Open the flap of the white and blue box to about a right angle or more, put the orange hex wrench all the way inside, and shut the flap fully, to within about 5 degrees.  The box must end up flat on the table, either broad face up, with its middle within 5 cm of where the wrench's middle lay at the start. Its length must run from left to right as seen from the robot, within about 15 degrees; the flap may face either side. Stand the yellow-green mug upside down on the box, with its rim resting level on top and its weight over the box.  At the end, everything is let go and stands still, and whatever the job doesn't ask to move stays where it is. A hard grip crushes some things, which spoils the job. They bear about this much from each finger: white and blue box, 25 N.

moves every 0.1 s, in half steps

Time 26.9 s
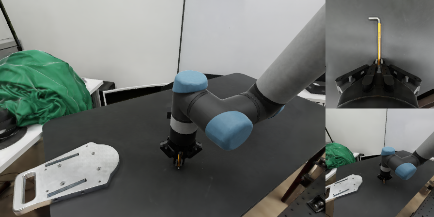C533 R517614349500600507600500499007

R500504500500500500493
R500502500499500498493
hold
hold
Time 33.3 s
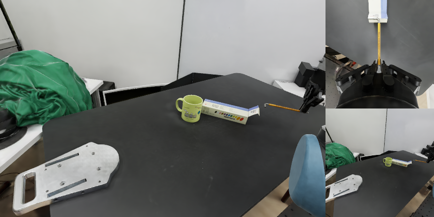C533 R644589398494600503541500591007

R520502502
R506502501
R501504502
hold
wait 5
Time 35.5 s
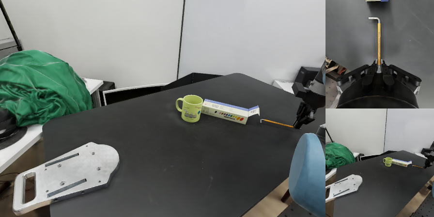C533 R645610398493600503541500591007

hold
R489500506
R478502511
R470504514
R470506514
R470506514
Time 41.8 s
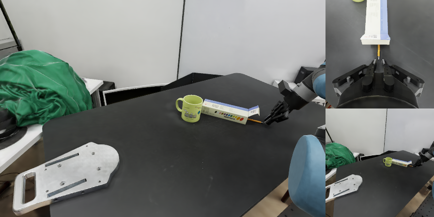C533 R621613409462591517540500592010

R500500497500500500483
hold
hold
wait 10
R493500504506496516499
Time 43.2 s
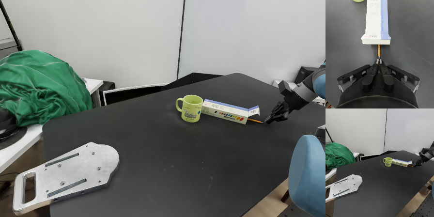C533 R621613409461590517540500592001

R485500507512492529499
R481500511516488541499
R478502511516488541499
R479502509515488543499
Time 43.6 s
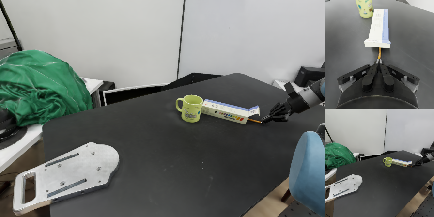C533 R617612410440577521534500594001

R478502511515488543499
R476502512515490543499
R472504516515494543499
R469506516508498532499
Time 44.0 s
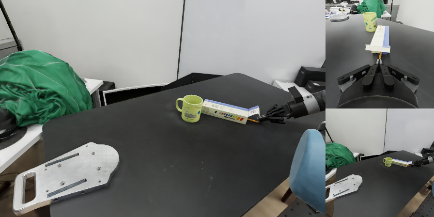C533 R613612412421557524528500596001

R469506516505498522499
R467504514503498513499
R467504514503498513499
R474504509501498510499
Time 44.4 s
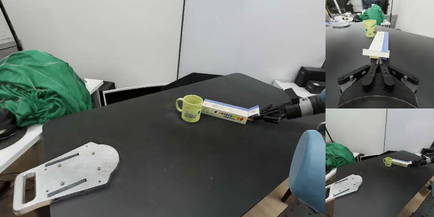C533 R608612415416548524528500596001

R474506509499498506499
R472504510
R467504514
R469504513
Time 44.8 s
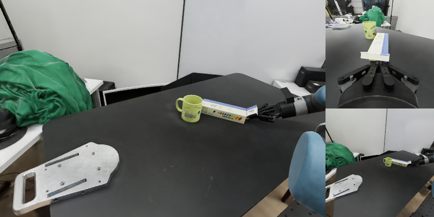C533 R603612417415547524527500596001

R469504510
R488504502
R506504492
R521504488
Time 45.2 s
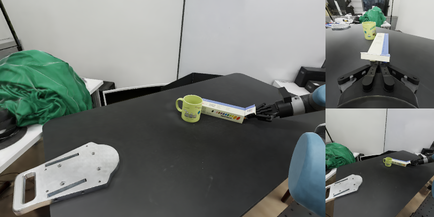C533 R602612417415547524527500596001

R519504489
R519502492
R518500493
R515500496
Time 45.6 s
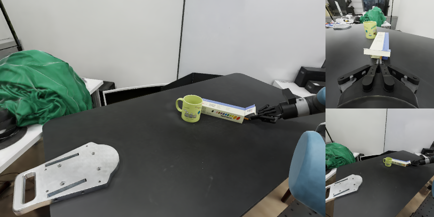C533 R605612415415547524527500596001

R513498497
R513498497500500497499
R515498496
R512498495
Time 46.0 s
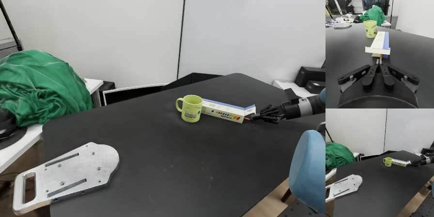C533 R608612414416548524527500596001

R510498497
R509498498
R509500498499500498499
R509500498
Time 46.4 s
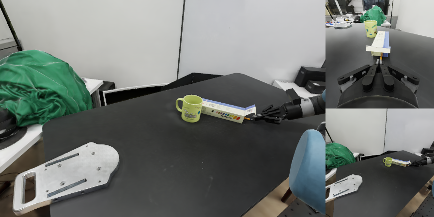C533 R609612414416548524527500596001

R509498498
R507498499
R507498499
R507498499
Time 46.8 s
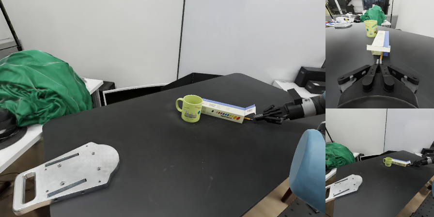C533 R610612413416549524527500596001

R507498499
R507498499499500498499
R507498499
R507498499
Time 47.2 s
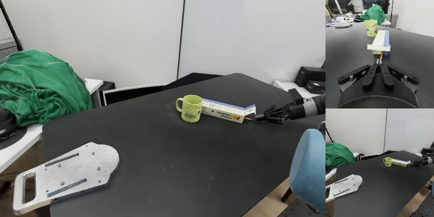C533 R611612413416549523527501596001

R506498501
R506498501
R507498499
R507498499
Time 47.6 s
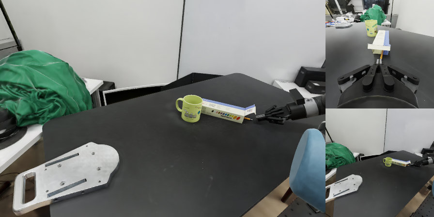C533 R612612412416549523527501596001

R504500502
R503500503
hold
hold
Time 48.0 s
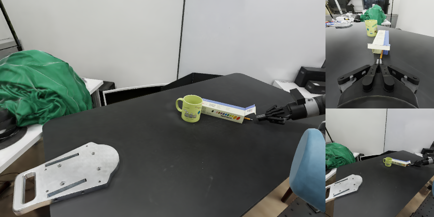C533 R612611412416549523527500596001

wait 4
R494508502501500502499
R488516507502500506499
R478514511502500506499
R472508513
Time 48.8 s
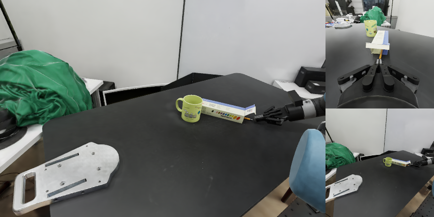C533 R610613414415547524527500596001

R469502513
R476502509
R475502508
R472502507
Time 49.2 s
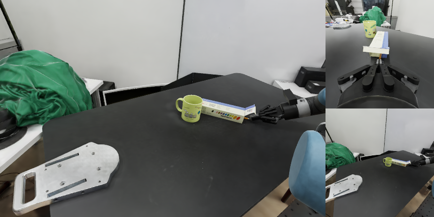C533 R606613416415547524527500596001

R465502511
R472502507
R472502507
R472502507
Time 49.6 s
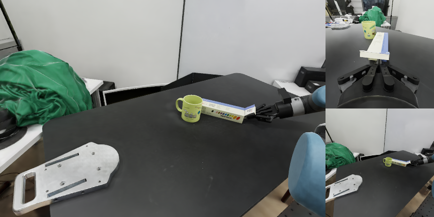C533 R601613418415547524527500596001

R472502507
R477502506
R478502505
R480502504
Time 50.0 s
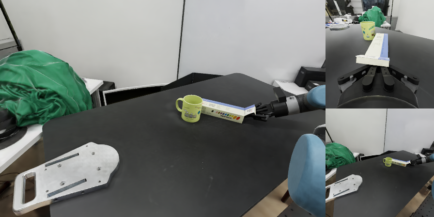C533 R598613420415547524527500596001

R484502503
R501502494
R514502488
R523500486
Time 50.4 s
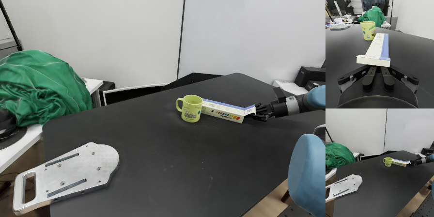C533 R598613419415547524527500596001

R522498489
R521496491
R516496494
R515496496
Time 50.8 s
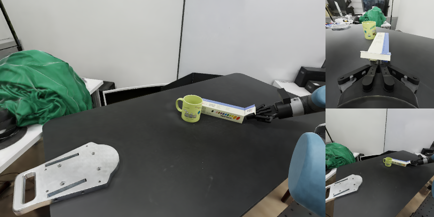C533 R601613417415547524527500596001

R515496496
R516494494500500497499
R515494496
R513494497
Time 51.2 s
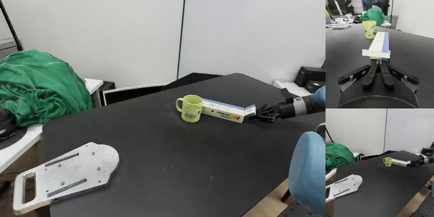C533 R604613416415548524527500596001

R512496495
R513494497500500497499
R513494497
R510494497
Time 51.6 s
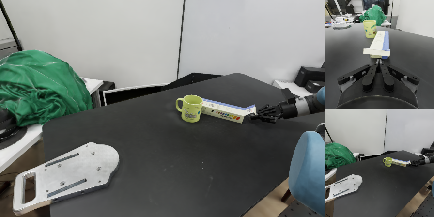C533 R606613416416548523527500596001

R509496498
R507496499
R507496499
R507496496
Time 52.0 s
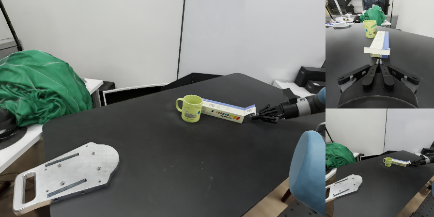C533 R606612415416548523527500596001

R509496498500500497499
R509494498
R507496499
R506496498
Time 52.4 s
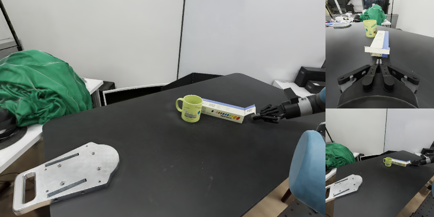C533 R608612415416549523527500596001

R506496498
R506496498
R506496498
R506496498
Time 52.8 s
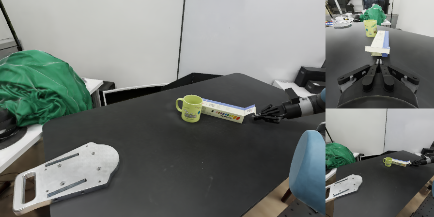C533 R608612414416549523527500596001

R504496499
R503496500
R503496500
R503496500
hold
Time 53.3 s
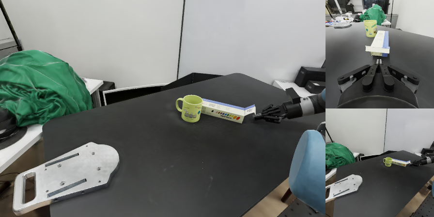C533 R609612414416549523527500596001

hold
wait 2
R506494492494502484499
R513486487490504466499
R517478483488506458499
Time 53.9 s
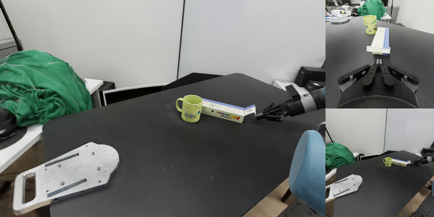C533 R611610413423560523528500596001

R516476484488504461499
R509482490490502472499
R503480495491502476499
R497476497492504475499
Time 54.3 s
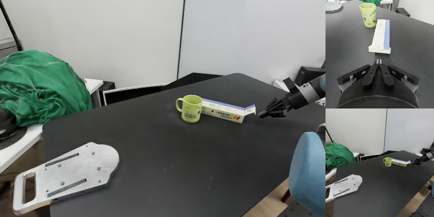C533 R613606411437575520530500595001

R497470497490506472499
R494468499491506474499
R493470501492506478499
R491468502493504480499
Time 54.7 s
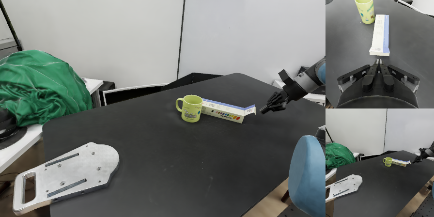C533 R612601411450585518534500594001

R491470502493504480499
R491478502497502487499
R484488506497504490499
R476494509497504490499
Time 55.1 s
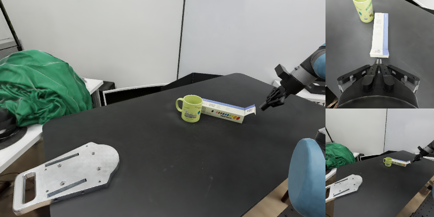C533 R611597412458589516536500593001

R469494513493504485499
R469492513494504484499
R469492513494504487499
R472492513495504488499
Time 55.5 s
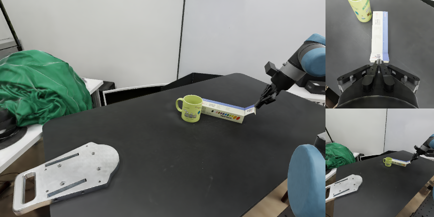C533 R605596414467593513538500592001

R484508508497502490499
R495522504497500490499
R502534499496500493499
R500536500496500493499
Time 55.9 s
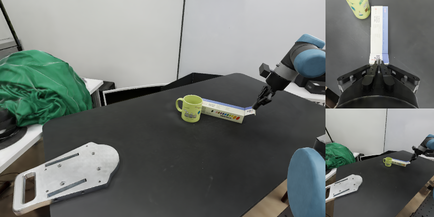C533 R605599414472595512539500592001

R500538500496500493499
R499536498496500493499
R499538496
R499538498
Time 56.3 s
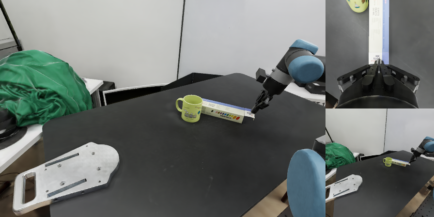C533 R605604414476597511539500592001

R499540498
R496540498
R497540497
R497534497
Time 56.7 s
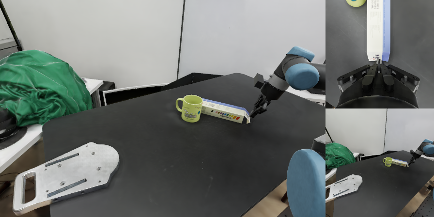C533 R605610414476597511539500592001

R487524500
R475518505
R474514506
R475512508
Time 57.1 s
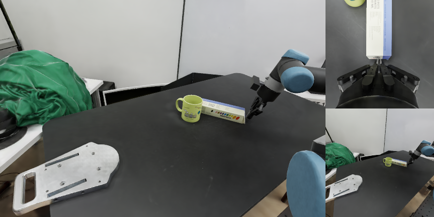C533 R602612415476597510539500592001

R476508509
R490500503
R509492495
R521488491
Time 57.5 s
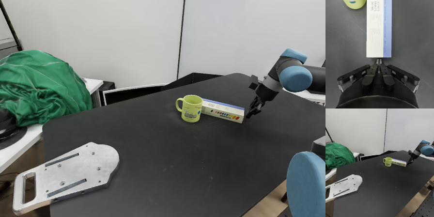C533 R601611416476597510539500592001

R515488493500500503516
R509488495501500504516
R506486495504500507533
R506486495504500507521
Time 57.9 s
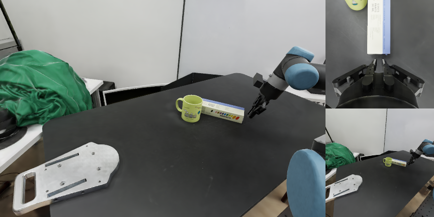C533 R604609415474596512539500592024

R505484493502500509533
R505484496501500507521
R505484496502500509533
R505486496504500507521
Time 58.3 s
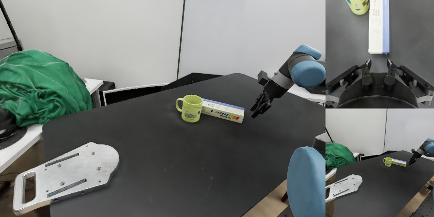C533 R605606414469594513539500592057

R506484495504500507534
R506484495504500507522
R505490496501500504517
R500496497500500503505
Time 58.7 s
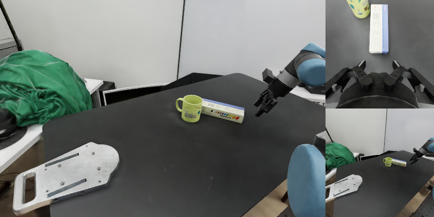C533 R606603414466593515539500592085

hold
hold
hold
hold
R479498512495500494500
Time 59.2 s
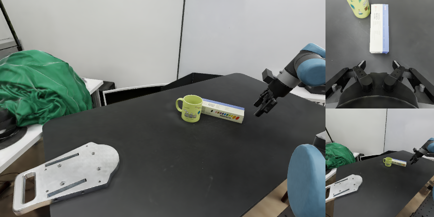C533 R605603414466593514539501592085

R431488536484498477500
R386474556476498462500
R387470552479498463500
R436484527489500481500
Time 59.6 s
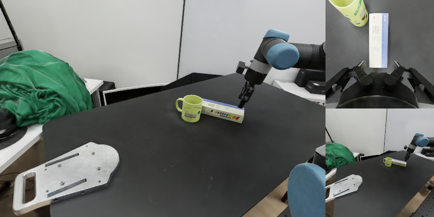C533 R589598422484599503539503592085

R480498507496500495500
R499506498
R499506498
R499506498
R499506498
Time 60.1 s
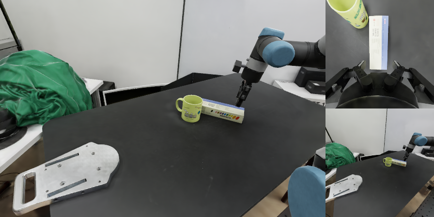C533 R588598422485599502539504592085

R499506498
hold
hold
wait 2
R472512510498500491500
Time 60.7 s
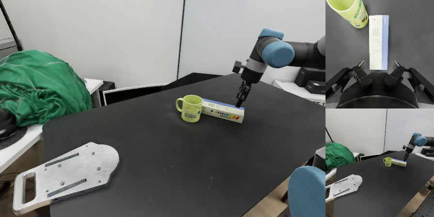C533 R588599422485599502539504592085

R418532529494500474500
R391540538496500467500
R425528526499500477500
R475508508502500493500
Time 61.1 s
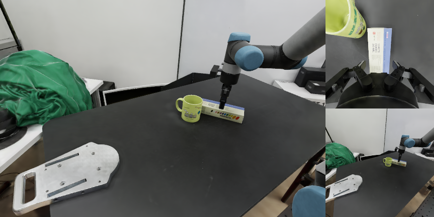C533 R574604427500600500539500592085

hold
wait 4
R501504502
R501508502
R500514503
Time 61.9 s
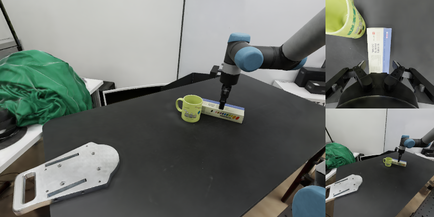C533 R574605427500600501539499592085

R500514500
R500514500
R500512500
R500514500
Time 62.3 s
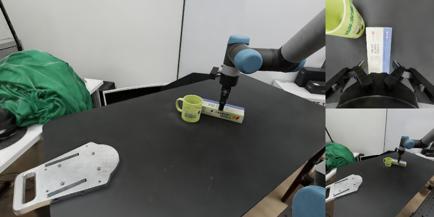C533 R574607428500600501539499592085

R500512500
R500512500
R499510498
R499510498
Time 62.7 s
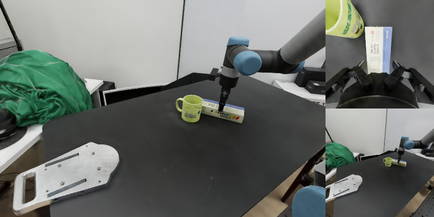C533 R574608428500600501539499592085

R499510498
R499512498
R499510498
R499510498
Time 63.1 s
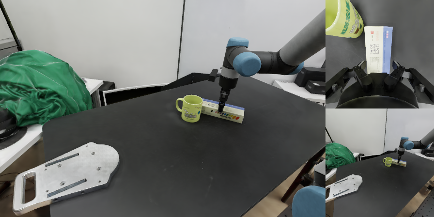C533 R573609428500600501539499592085

R499510498
R499510498
R499510498
R499510498
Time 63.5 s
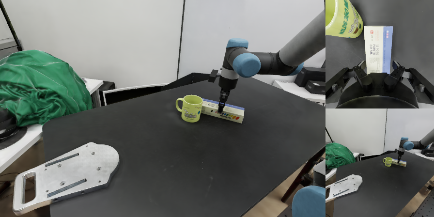C533 R573610428500600501539499592085

R499510498
R499508498
R499506498497500500484
R499506498497500500484
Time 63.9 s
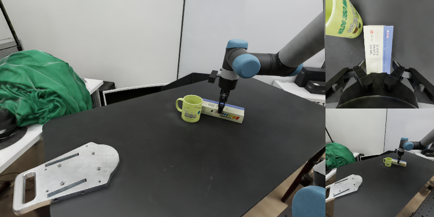C533 R573611428500600500539500592077

R499504498497500500485
hold
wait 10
R513492484
R548468442500494500500
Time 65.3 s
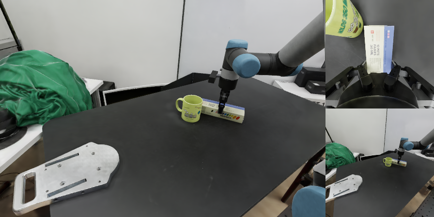C533 R575610426500600499539501592069

R584440388500490500500
R602424350503486500500
R589432350503488500500
R560452388503490500500
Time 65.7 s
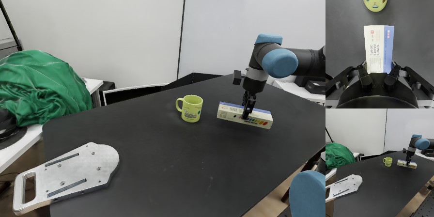C533 R590600401500600500532500595069

R527476449
R508490488
R503494503
R501496502
R501494502
R501494502
